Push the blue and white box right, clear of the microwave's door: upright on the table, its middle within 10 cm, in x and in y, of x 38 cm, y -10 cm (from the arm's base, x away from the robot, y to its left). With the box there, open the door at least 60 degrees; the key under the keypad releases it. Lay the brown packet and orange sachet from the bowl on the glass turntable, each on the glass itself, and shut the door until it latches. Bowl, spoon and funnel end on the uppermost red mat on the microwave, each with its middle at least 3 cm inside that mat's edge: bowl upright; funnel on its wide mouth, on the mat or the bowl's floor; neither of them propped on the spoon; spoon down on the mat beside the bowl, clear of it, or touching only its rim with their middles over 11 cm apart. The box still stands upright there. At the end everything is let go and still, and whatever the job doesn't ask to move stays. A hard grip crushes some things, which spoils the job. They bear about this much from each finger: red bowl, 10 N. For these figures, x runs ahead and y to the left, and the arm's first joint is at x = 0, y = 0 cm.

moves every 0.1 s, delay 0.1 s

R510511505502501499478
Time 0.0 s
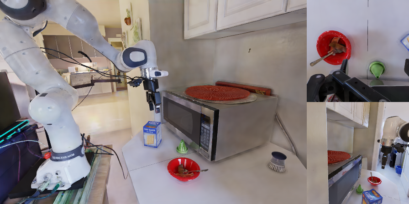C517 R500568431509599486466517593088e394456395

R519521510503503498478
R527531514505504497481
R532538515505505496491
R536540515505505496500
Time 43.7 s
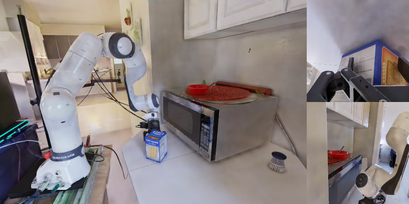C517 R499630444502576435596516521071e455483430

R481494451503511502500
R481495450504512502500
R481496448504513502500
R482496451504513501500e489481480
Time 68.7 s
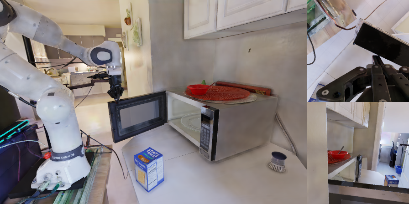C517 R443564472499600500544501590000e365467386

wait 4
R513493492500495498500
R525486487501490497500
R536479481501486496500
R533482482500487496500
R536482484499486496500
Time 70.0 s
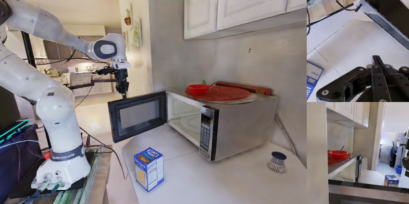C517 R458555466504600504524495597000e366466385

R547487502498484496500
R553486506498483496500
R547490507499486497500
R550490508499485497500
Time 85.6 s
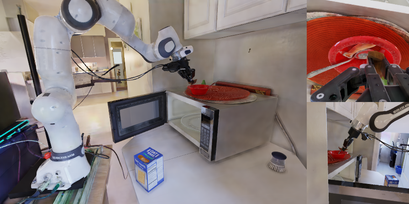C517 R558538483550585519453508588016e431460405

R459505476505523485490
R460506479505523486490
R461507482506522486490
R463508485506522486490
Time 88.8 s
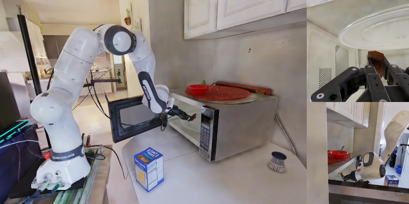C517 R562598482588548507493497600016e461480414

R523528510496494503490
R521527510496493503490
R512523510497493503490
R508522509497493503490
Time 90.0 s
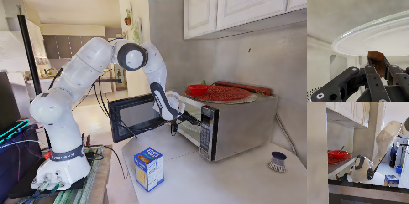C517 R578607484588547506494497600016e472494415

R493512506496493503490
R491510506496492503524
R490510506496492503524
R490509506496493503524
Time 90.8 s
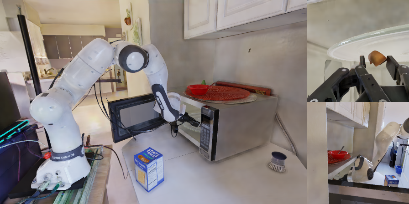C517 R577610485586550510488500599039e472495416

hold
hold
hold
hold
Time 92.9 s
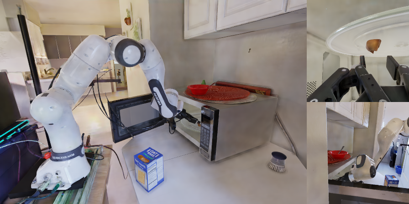C517 R572603486586550512486500599039e468488415

R453477486
R450471482499503501500
R446461479500504502500
R445447475503509507500
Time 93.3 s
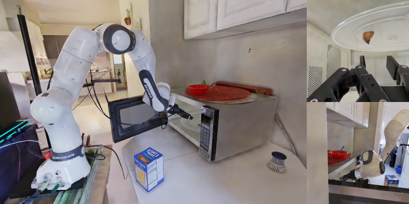C517 R559595484585551512486499599039e457477413

R444435472507512512500
R458448476505509510500
R464444472505509511500
R465445469505510514500
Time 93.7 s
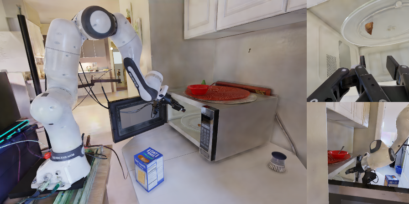C517 R547578480582557507498490600039e441465409

R465443468506511517500
R472453475504507512500
R473454475503506510500
R477470479502504508500
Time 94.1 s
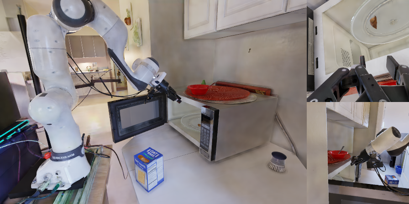C517 R540562474573568503511483598039e424458403

R484469479503506511500
R490476483502505510500
R494466482504507513500
R506467486505511513500
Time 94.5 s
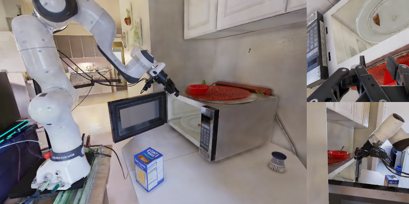C517 R536551469567574502521478595039e413456401

R515467488505516514500
R529474495504517513500
R539482502504517513500
R542492507503514512500
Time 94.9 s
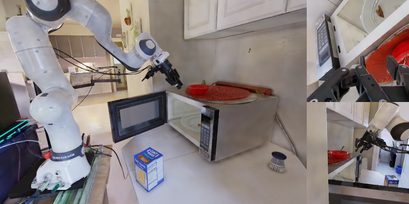C517 R540539464559580497540474588039e410456400

R548499511504513513500
R552503512505514513500
R553502513505515513500
R555501513506515513500
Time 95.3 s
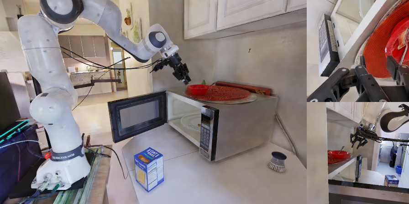C517 R551534464552585492555474579039e421457402

R555500513506516512500
R552500513506515512500
R541504512505511510500
R535505512505509510500
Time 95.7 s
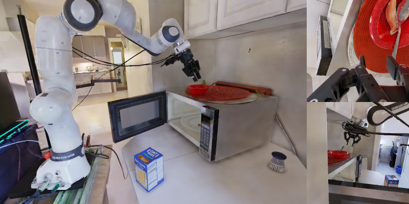C517 R565531465544589489568474569039e435462405

R530506512505508509500
R526505511504507509500
R524505510504507508500
R521506510503506508500
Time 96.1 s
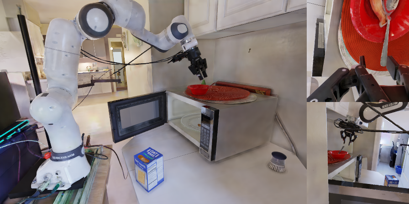C517 R572529466539591489575475562039e445466408

R518508509503505507500
R516508508503504507500
R514509507503503506500
R514508506503503506500
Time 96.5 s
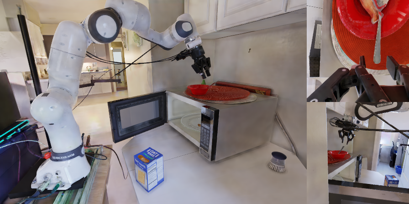C517 R577528467537592488578476557039e450470410

R512509505503503506500
R509510505502502506500
R507511505502501506500
R504511505502501505500
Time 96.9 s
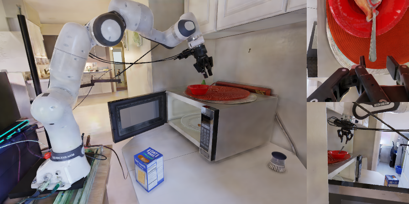C517 R579527467535593488580476555039e453473411

R503511504502501505500
R502511503502500505500
R502511502501500505500
R503509502501500504500
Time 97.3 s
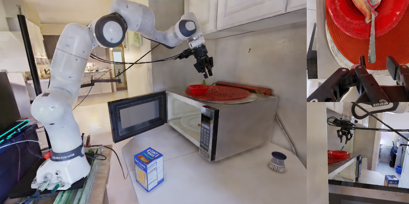C517 R579528468534593489581477554039e454474412

R503506502
R502503502
hold
R499498500
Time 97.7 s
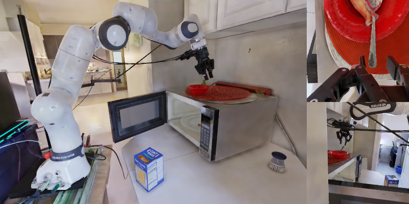C517 R580531468531594489582479553039e457476413

R498497500
R498498500
R498499499
R498500499
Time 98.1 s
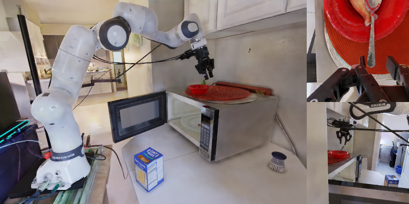C517 R580530469531595490581479554039e457476413

R498500498
R498500498
R498500498
R498500498
R500509498500502500500
R502515498500504500500
R504520498500506500500
R506522499500507499500
R507519499500507499500
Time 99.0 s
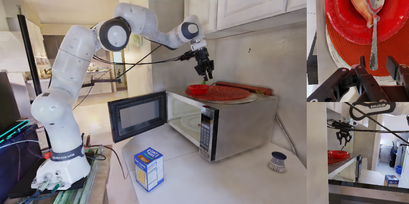C517 R580533468530595489582480553039e457477413

R508516499500505498500
R509513499500504497500
R509512500500503497500
R510512500500503497500
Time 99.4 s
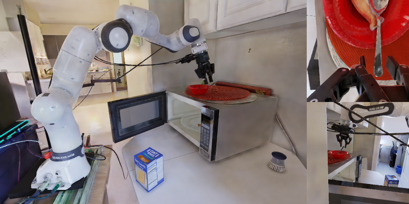C517 R580537468528595488584482551039e459478413

R510513500500503497500
R511512500500502496500
R510509501500502496500
R509506501500502496500
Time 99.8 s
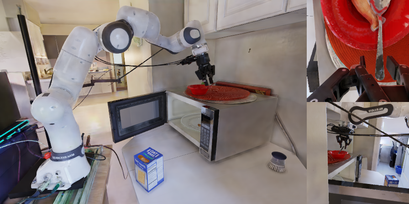C517 R581539468527596488585482550039e459478413

R508504501500502496500
R508503500500502496500
R508504500500502496500
R506504500499502497500
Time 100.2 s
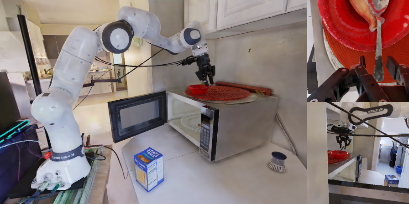C517 R582540468528595489585481550039e460479413

R504503500499502498461
R502501500499501498461
R501500500499500499463
R501499499500500500474
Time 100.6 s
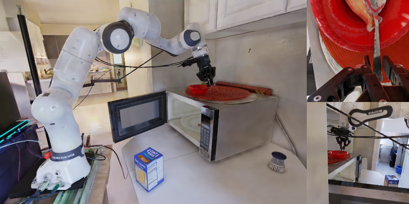C517 R583541468530595488585479548021e460479414

R500499499500500500484
R500499499500500500487
R500499499500500500487
R500499499500500500487
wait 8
R500475500
R500451500
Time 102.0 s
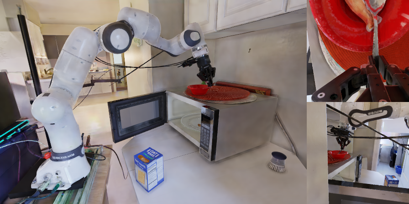C517 R583541468531594487585479548013e460479414

R504445496503504501490
R507449494506507502490
R515475492512511504490
R521500491516515505490
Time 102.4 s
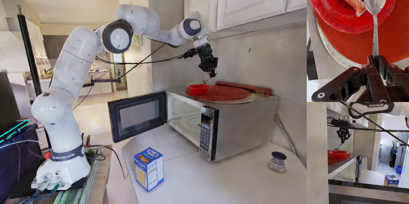C517 R585526465532594488587476543013e460479414

R528519490519518506490
R532528488521520506490
R533529490522521505490
R532526493523521504490
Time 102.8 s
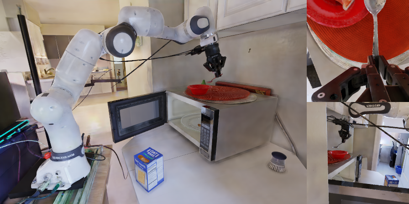C517 R591528460528596497594474524013e464483412

R528526496521519503490
R525528498519517503490
R519532501514511502490
R513533504510507502490
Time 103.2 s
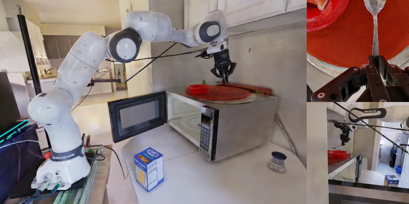C517 R599536455526596508596474501013e469487408

R508532506507503501490
R503524507505502501490
R500520506505501502490
R498517505504501502490
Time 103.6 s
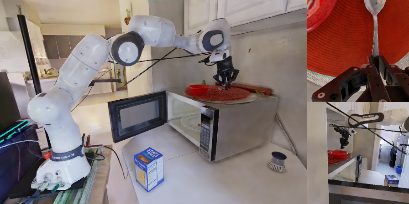C517 R602544455527596510596474497013e471490408

R498516504504501502490
R498516504504501501490
R499515504504501501490
R498514503504501501490
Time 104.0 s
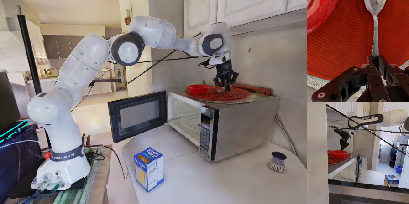C517 R602548456526596510596474497013e471490407

R498513502504501502490
R497513502504501502490
R497510502504501502490
R497510502503501502490
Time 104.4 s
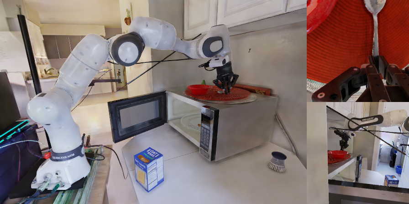C517 R602550456527596511596473497013e471490407

R496509502503500502490
R496509502503500502490
R496509502503500502490
R495509502503500502516
R495508502502500502516
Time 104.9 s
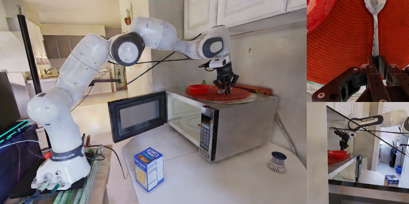C517 R603551456527596512596473496013e472490407

R495506502502500502516
R498500503501500501507
R500495502
R500494501
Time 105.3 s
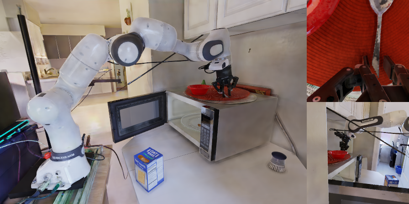C517 R601554456525596513597475495029e472490407

R500494501
R500495500
R500497500
hold
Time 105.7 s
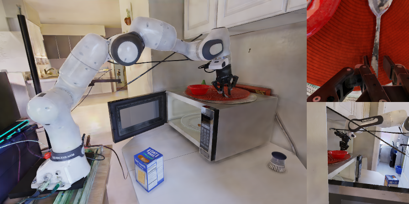C517 R601553457525596513597475495029e471490407

hold
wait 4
R500478501
R499456501
R495449506498495500500
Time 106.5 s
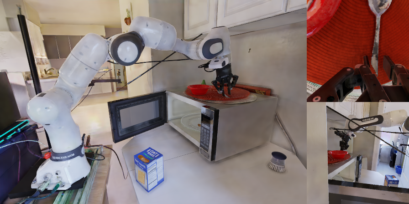C517 R601551456525596513597476495029e471489407

R490451512497490499500
R485467517494483499500
R484482519492479500500
R482493519490477500500
